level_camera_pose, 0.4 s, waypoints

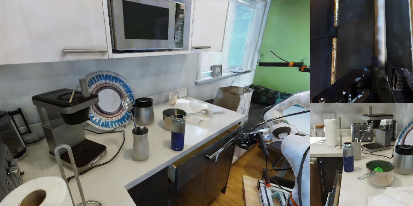R 526 626 861, -83 46 30, -32 -85 42, 17. Camera 550, 0 36 93, 100 1 0
R632657465417546530468415542017

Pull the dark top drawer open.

R641657452417546530468415542000
